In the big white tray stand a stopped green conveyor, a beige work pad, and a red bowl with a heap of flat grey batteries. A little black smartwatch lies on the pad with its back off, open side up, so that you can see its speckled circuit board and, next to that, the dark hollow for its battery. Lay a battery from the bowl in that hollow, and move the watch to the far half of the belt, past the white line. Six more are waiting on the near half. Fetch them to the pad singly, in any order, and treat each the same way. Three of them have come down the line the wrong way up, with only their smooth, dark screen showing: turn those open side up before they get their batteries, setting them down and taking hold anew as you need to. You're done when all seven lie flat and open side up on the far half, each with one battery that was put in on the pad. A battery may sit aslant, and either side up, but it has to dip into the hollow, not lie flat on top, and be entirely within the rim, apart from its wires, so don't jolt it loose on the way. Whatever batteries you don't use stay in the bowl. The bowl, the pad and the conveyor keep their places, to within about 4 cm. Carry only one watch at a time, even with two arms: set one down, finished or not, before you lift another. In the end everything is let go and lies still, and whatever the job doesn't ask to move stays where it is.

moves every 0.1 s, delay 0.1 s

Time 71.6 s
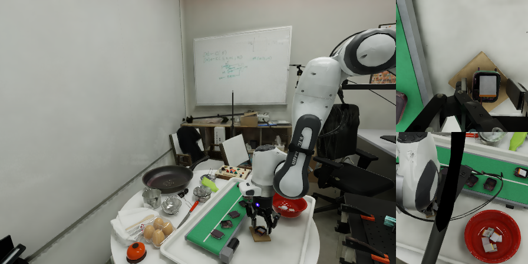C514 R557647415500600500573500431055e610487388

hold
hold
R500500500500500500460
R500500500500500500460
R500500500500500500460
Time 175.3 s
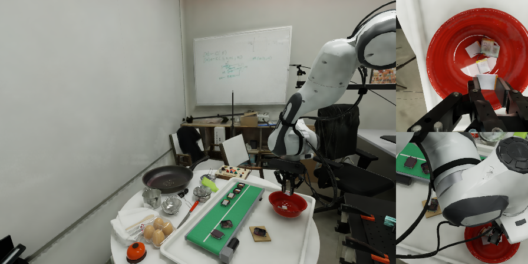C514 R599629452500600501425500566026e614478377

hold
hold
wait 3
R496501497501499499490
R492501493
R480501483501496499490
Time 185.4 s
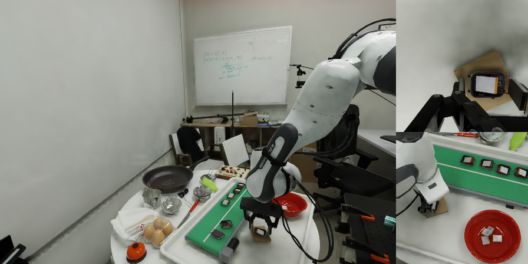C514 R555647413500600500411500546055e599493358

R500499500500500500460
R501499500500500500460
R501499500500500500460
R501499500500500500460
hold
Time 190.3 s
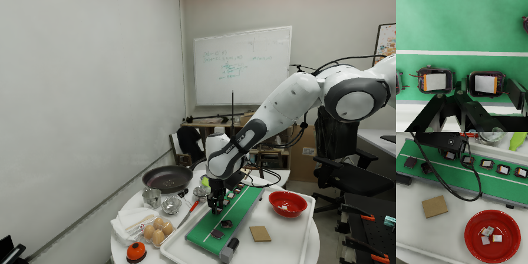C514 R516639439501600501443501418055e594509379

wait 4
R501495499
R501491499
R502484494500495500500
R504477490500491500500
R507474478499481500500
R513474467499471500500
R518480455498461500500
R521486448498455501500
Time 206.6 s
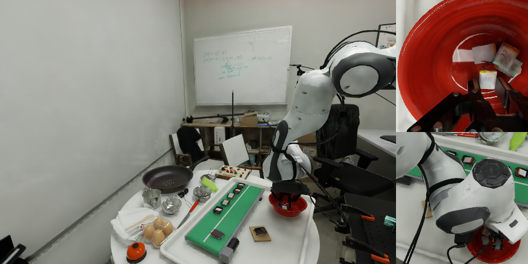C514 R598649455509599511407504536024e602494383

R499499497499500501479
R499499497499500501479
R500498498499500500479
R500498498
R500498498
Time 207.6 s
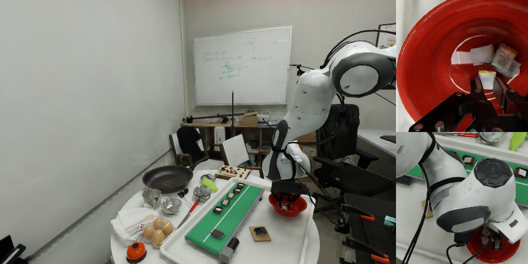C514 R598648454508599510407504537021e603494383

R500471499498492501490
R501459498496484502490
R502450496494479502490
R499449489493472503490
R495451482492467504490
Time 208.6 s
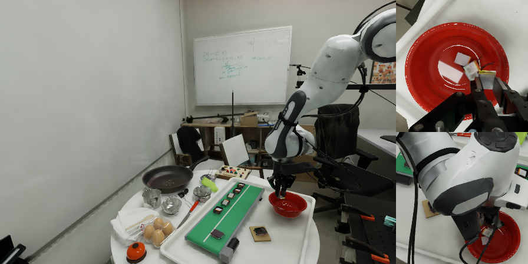C514 R586628443500600498403499474021e617476377

R470499462503459500490
R479498476504468500490
R486497487504475501490
R493497496504484501490
R497497502504489501490
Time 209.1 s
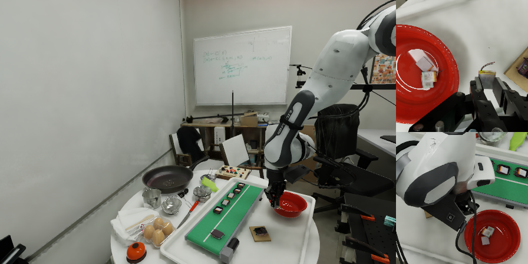C514 R575629429501600496421499438021e617475373

R499497505505493501490
R500497506505495501490
R500497506505496501490
R500497506505497501490
R500497506504497502490
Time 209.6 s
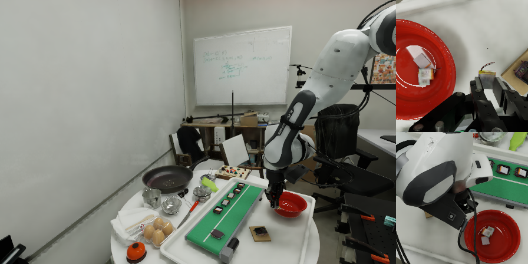C514 R574629428501600497426499433021e617475373

R501498503503497501490
R501498501
R501498501
hold
hold
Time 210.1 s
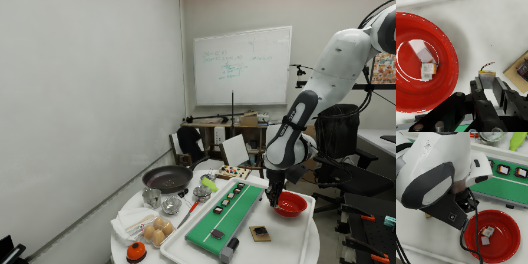C514 R574628429501600500428500431021e617474372

hold
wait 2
R498503499500497500490
R496504497500494501490
R488509490500483501490
R481514484500474502490
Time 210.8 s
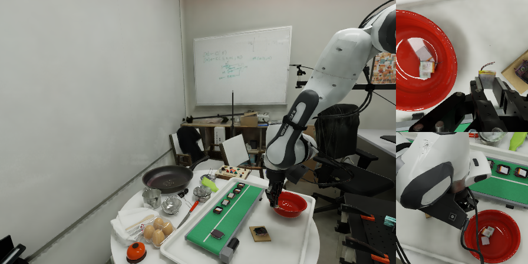C514 R573628429500600500431500427021e617474373

R471521477500461503490
R465527474501452503490
R462531475502449503490
R462533477502450503490
R468530484502460502490
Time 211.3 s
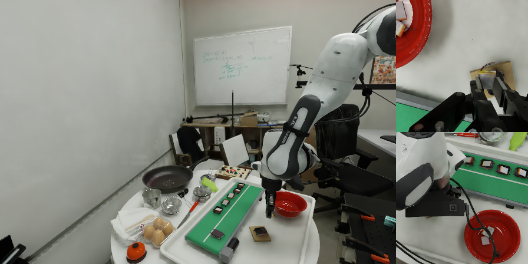C514 R563633418495600500478499403021e615476374

R475526490501470501490
R483520497501481501490
R488515501500489501490
R492512503500495500490
R494510504
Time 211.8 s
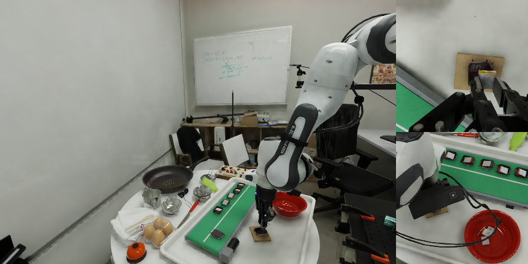C514 R557638413493600499511500401021e612480377

R495510504
R495510503
R496510503
R496509503
R497507502
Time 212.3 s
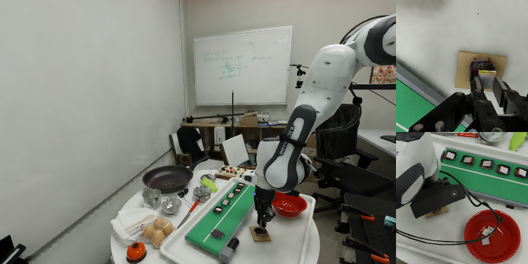C514 R556639413493600500512500401021e611481377

R498504501
hold
hold
R501498498
R501498498
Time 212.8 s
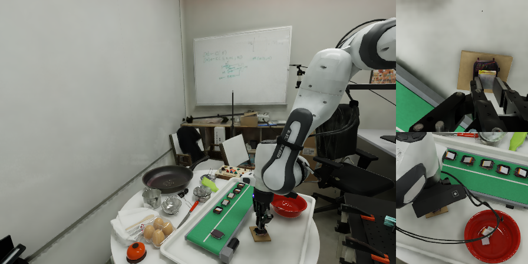C514 R555641414494600500512500401021e609483378

R501498499
R502498499
R502498499
R502498499
R501498499
R501498498
R501499498500499501490
R500501498499499502490
R500504499499499503490
R500506501500499503490
R500506503501500503490
R500506503
R500506502
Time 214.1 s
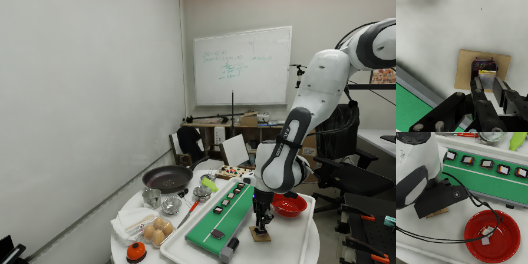C514 R555641413492600497514498401021e610483381

R500506502
R500506502
R500506502
R500506502
R500505501
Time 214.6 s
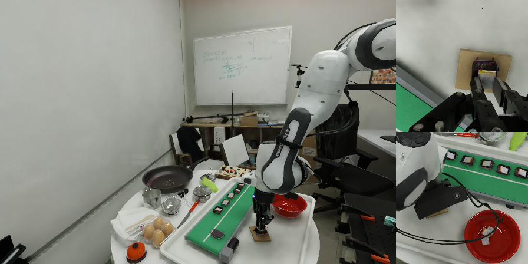C514 R555642414491600498514499401021e610484381

R500503501
hold
R498499500500500500535
R498498500500500500535
R498498500500500500534
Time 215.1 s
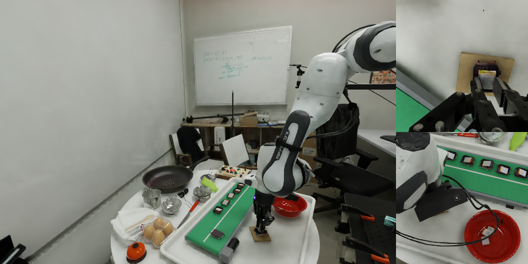C514 R555643414491600499513500401025e609485382

R498498500500500500524
R498498500500500500515
R498499500500500500506
hold
hold
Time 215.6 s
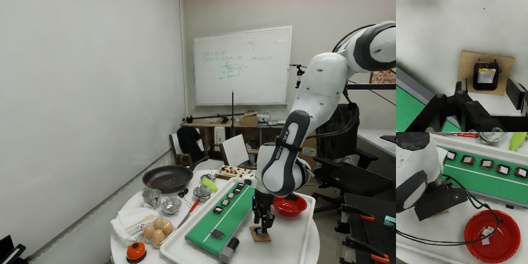C514 R555643414490600499514500401055e609485381

hold
hold
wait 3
R501501499500500499500
R501502499500500497500
R501505498500500495500
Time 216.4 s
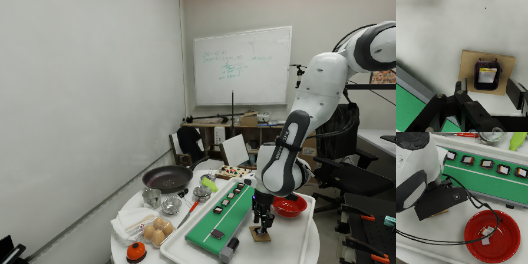C514 R554643414491600499514501401055e609485381

R501508498500501493500
R500510498500501493500
R500512499501501493500
R500511500501501494500
R501510502501501495500
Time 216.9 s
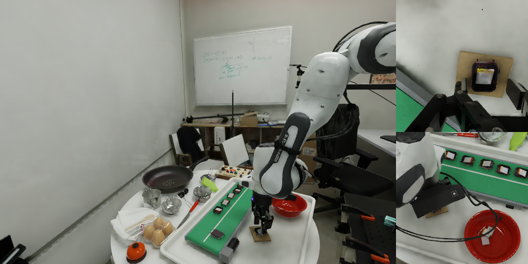C514 R554644413496600500514500401055e607486376

R501508502500501496500
R502506502500501497500
R502505502
R502505501
R501504501
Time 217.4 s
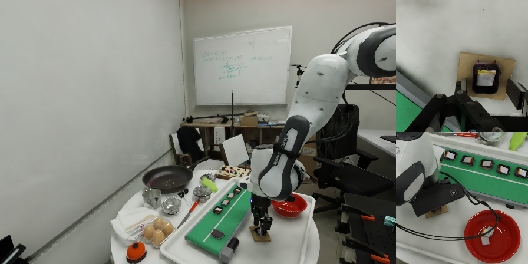C514 R555645414499600500514500401055e605487375

R501503500
R500502500
hold
hold
hold
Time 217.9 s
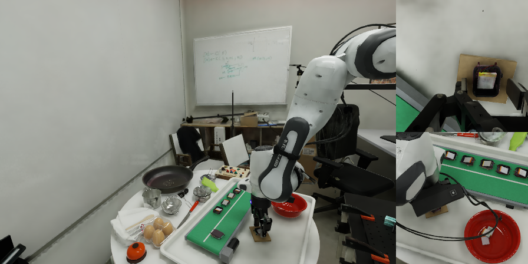C514 R555646414500600500513500401055e605488375

hold
R500499500500500500460
R500499500500500500460
R500499500500500500460
R501499500500500500460
R501499500500500500464
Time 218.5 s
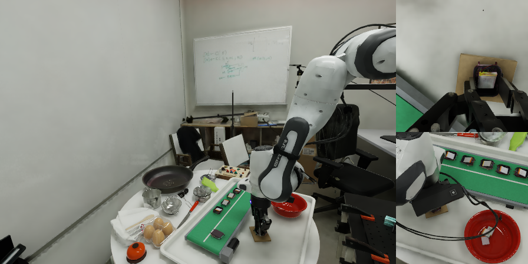C514 R555646414500600500513500401035e605488375

R501500500500500500464
R501500500500500500464
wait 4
R501499500
R501498500
R501492500
R501486500
R498474500499499500490
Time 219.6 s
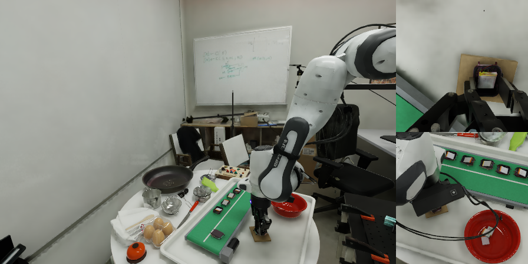C514 R555646414500600501513501401035e605487375

R495463499499498500490
R485457499500493501490
R476455500500488501490
R459464503500479501490
R444473507500472500490
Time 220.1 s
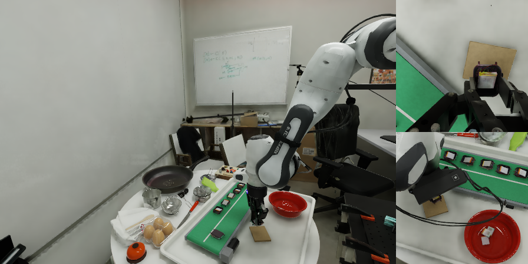C514 R550635416500600501520500402035e609483374

R429485514500464500490
R420495518500459500490
R417506521500459500490
R418513521499460500490
R428520518499465500490
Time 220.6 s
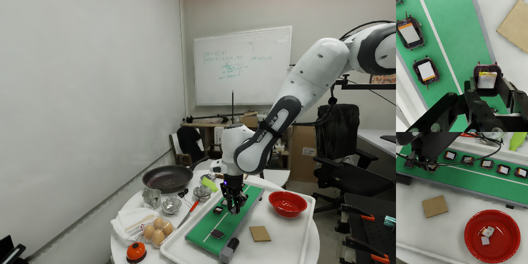C514 R527627421500600502559501419035e606487376

R438523514498470500490
R453526509498479501490
R465526505498485501490
R476524501498490501490
R482521498498493501490
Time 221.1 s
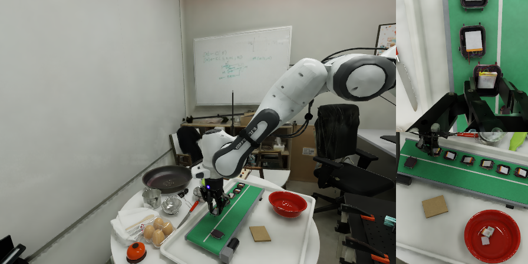C514 R511633426501600502579500438035e598501381

R486516496498495501490
R488512496498495501490
R490508496498496502490
R491506496498496502490
R491504496498496502490
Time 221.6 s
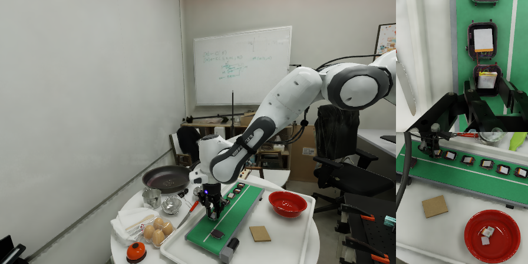C514 R510638427502600502580500440035e596506382

R491504495498496502490
R490503495498496502490
R491504495498496502490
R492503496498497502490
R495503498
R496502499499500501516
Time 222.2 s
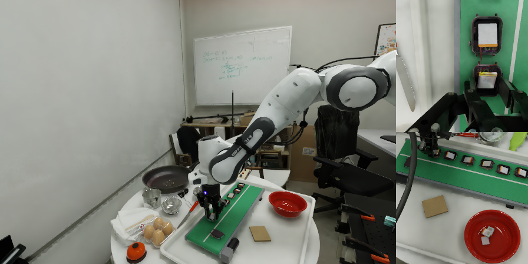C514 R508638426501600501582500443035e596506382

R498501499500500501516
R499500499500501500516
R499500499500501500510
hold
hold
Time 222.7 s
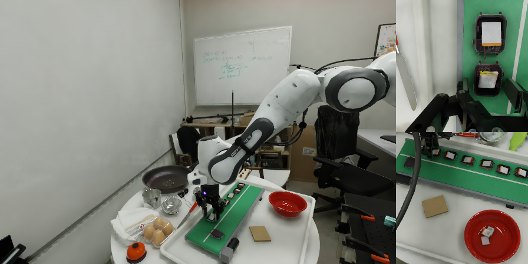C514 R507639426500600501582500443051e596507383

hold
hold
hold
hold
hold
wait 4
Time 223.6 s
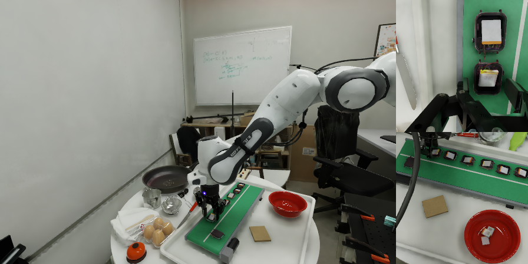C514 R507639426500600500582500443051e596507383

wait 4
R501495499
R501490499
R501481496497500502500
R502473494495500504500
R505468487489500508512
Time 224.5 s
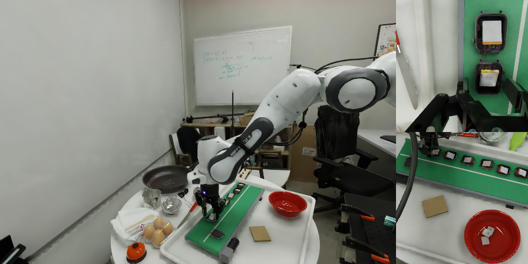C514 R506638426499600500582501442051e596506383

R509467480483499511512
R514473473476499516509
R516479469473499521500
R516484468471499524500
R517488467471500525500
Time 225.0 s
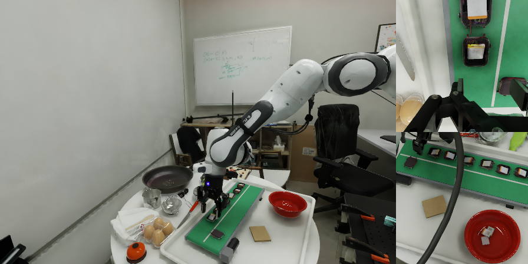C514 R507631417483595475580498439063e603500391

R515490468473500524500
R513491470475500524500
R509496475480500520500
R506501478484499517500
R504504483490498512500
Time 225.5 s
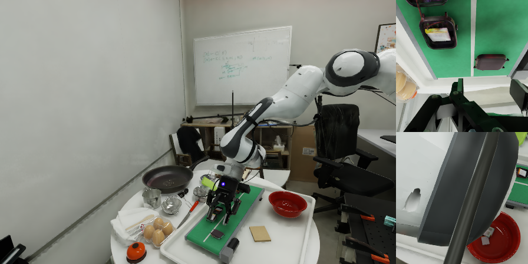C514 R511630407459573445578497437063e614500408

R501504487493498510500
R499500491497498507500
R498497494499498506500
R498494498500498505500
R497493500501498504500
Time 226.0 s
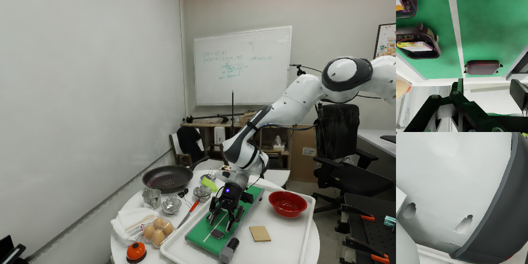C514 R512633403455566440578496437063e617505414

R498493501501498504500
R498493501501498504500
R498493501501498504500
R498493501501498504500
R499494501501498503500
R500496501
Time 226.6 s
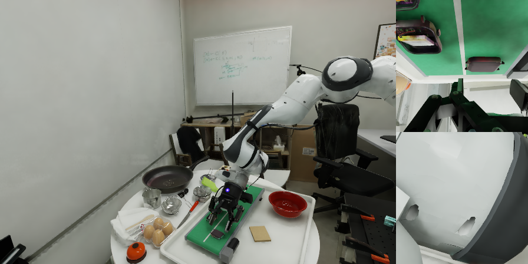C514 R512633403454565439579498438063e617505414

R501498501
hold
R502500499
R502500499
R502500499
R502501499
R502501499
R502500499
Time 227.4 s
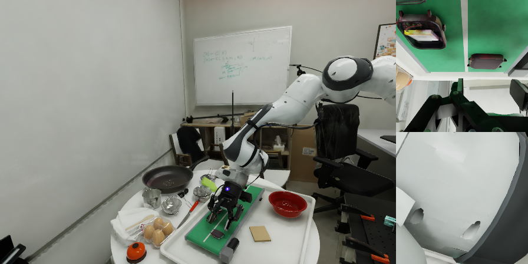C514 R511631403453564439579500439063e618505415

R502500499
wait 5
R500502501500502500500
R500505501500504500500
R500510501500506500500
R498515502500509500500
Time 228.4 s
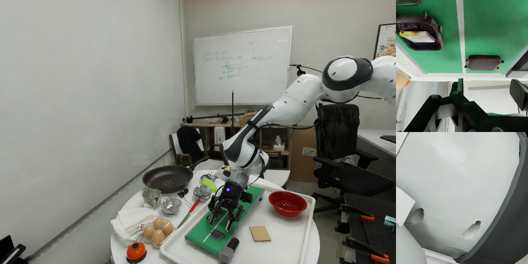C514 R512632403454564439579499439063e618505415

R496516503500509500500
R495517502500509501500
R494514503500507502500
R494511503501505502500
R494508504501504502500
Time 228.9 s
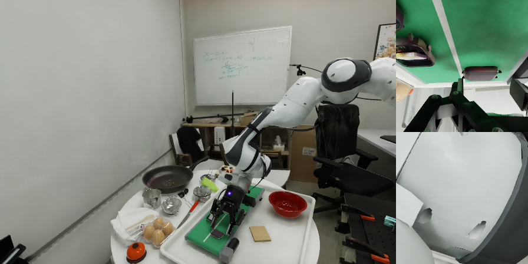C514 R513636402451565442575497434063e618506416

R494506504501503503500
R494505504501503503500
R494505504501503503500
R495505503501502502500
R496504502
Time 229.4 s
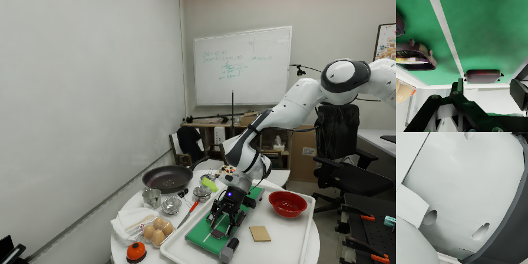C514 R512637403449565443574499433063e618507416

R496502501
R496500501
R497499502500500501460
R498499501500500500460
R499500501500500500460
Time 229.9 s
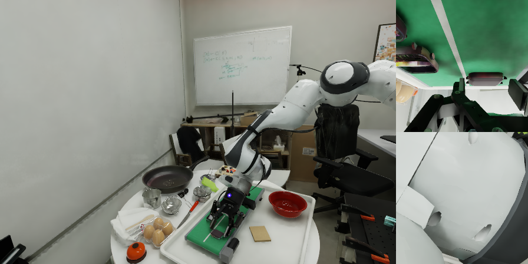C514 R512638403448564444573500432055e618508417

R500500500500500500460
R501500499500500500460
R501500499500500500460
R501500499500500500460
hold
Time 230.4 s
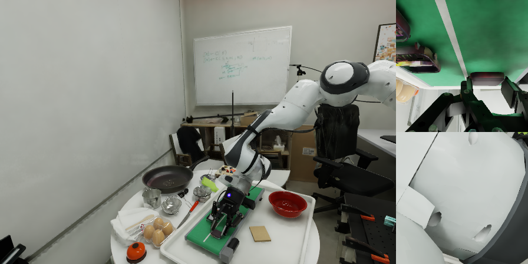C514 R511638403448564444573500432043e618508417

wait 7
R501499499
R501498499
R501492500
R501486501
R504478502503500497490
R508470504505499495490
R517469505512498489490
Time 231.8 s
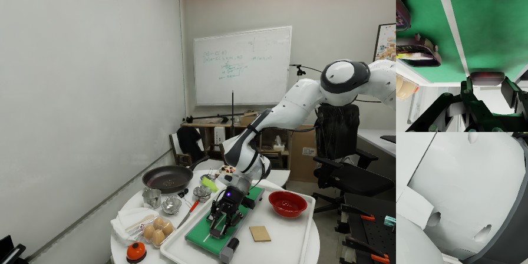C514 R511635403448564444574501432043e617506415

R524471506518497483490
R533480506525496476490
R538485507530495472490
R540488508533495470490
R541488511535495470490
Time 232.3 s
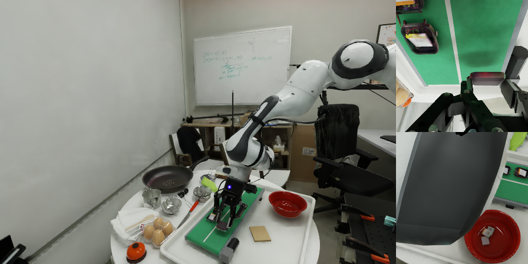C514 R518631405466584458578501438043e615493402

R542488513536496472490
R542489515536497473490
R543489516536497475490
R544489516537497476490
R544489517537497477490
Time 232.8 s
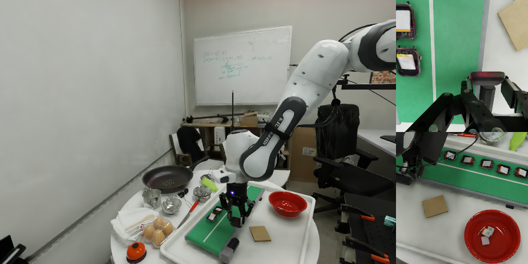C514 R532630408501600498584499446043e608485376

R544487517538497478490
R542488519540497480490
R540489521541497481490
R536494521540497483490
R531498522539497485490
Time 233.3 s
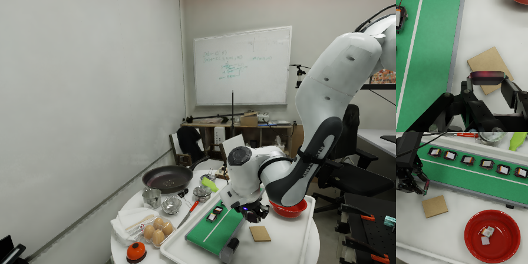C514 R548630411526587542588496453042e605486353

R523507521534497488490
R516514521529498491490
R505519520522499495490
R497520519517500498490
R491515518513500500490
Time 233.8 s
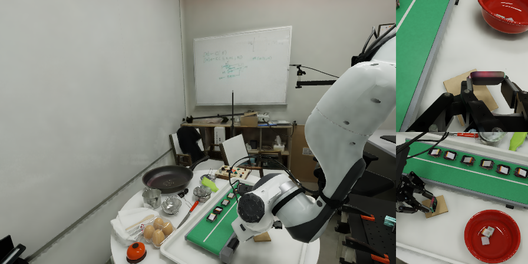C514 R559637412535568565590495457042e600498337

R488510514510501502490
R487504510508501503490
R487500507507501503490
R488497506506502503490
R489496505505502504490
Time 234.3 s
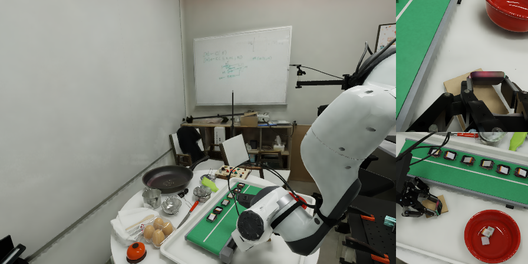C514 R559644415536562570591495458042e596507334

R490496505505502504490
R491496505505502503490
R491496505505502503490
R491496505505502503490
R492496505505501503490
R494496505504501502490
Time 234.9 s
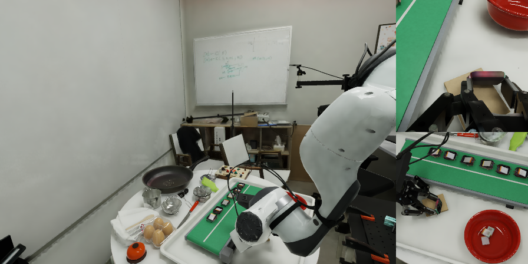C514 R558644415535562570590498457042e596508334

R498496504503501501521
R500496503501500500521
R501497501500500499521
R501497500500500499514
R501498499
